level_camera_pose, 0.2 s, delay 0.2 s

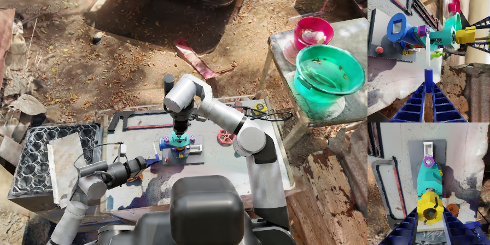R -36 926 420, -1 100 -1, 4 -1 -100, 38. L -132 974 301, 73 48 49, 48 -87 14, 13. Camera 1204, -1 90 44, 100 2 0
R491732355499600499504499400038 L467744325573548549548413514013

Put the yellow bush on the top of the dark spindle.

R491734355499600499503499400024 L467744325573548549548413514000
